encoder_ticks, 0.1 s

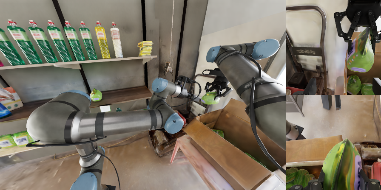R joints -97 -95 -62 -126 109 236, 431 -404 478, -17 38 -91, 91 41 0, 52. L joints 22 -84 95 -164 -83 -3, 424 -285 495, 44 -79 -42, -87 -49 0, 87. Camera -101 -26 761, 89 14 -43, 12 -99 -7
942,962,1347,611,3287,4734,52,2302,1088,3130,179,1102,2015,87

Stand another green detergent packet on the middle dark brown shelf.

942,962,1347,611,3287,4734,13,2274,1117,3099,186,1073,2027,88
